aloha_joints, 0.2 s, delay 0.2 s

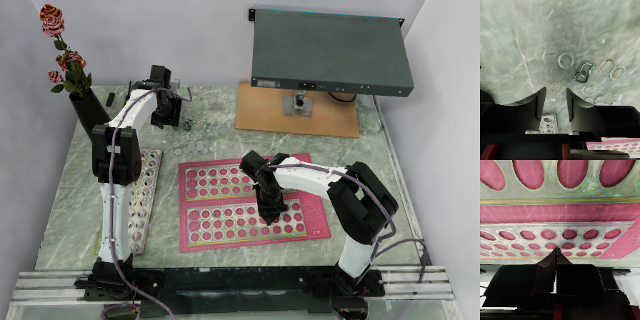R joints 43 102 62 -50 0 39, 185 -101 17, 0 -1 -100, 8 -100 1, 0. L joints -8 139 120 -48 -1 -1, 533 230 31, 41 -4 -91, -12 -99 -1, 44. Camera -170 6 949, 52 -2 -85, -2 -100 1
[-0.146, 2.424, 2.098, -0.831, -0.016, -0.018, 0.51, 0.758, 1.789, 1.080, -0.866, 0.001, 0.673, 0.00]

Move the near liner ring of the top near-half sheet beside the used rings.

[-0.146, 2.394, 2.114, -0.835, -0.009, -0.010, 0.52, 0.756, 1.789, 1.064, -0.870, -0.001, 0.671, 0.00]
